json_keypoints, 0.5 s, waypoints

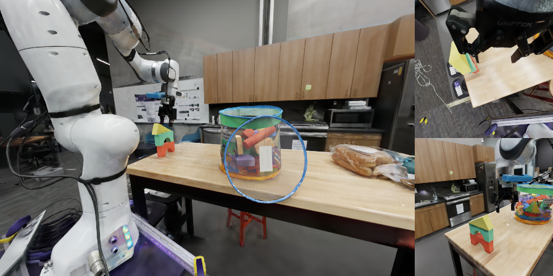R 412 202 207, -13 13 -98, -18 -98 -10, 88. Camera -163 -468 308, 81 55 -21, 55 -83 -4
{"arm": {"points": [428.2, 187.0, 325.1, 421.9, 255.3, 212.7, 402.4, 149.4, 201.6]}}

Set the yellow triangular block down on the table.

{"arm": {"points": [460.8, 308.9, 378.5, 447.8, 362.8, 259.1, 470.4, 257.0, 257.9]}}
